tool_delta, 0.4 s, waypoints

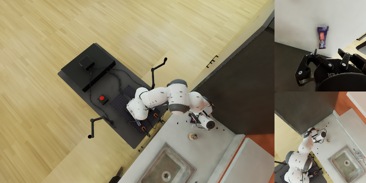R 569 1342 237, 7 92 38, -98 -2 21, 87. Camera 1423, 0 94 34, 100 0 0

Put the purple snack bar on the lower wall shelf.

R516484547501498500500
